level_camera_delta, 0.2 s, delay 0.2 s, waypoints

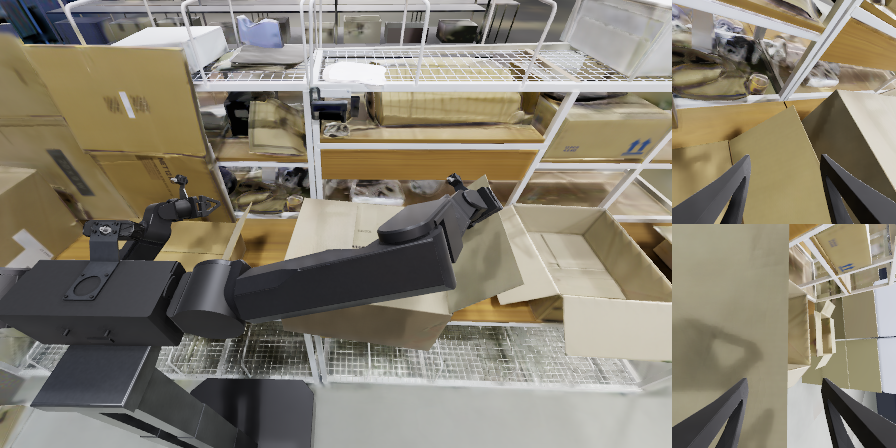R 410 537 584, 75 48 45, 57 -82 -8, 57. L -425 647 737, 56 43 71, 82 -43 -38, 54. Camera 1014, -1 71 70, 100 1 0

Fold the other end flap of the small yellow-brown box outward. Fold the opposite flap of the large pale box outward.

R500500500500501501501 L443511529519484532501
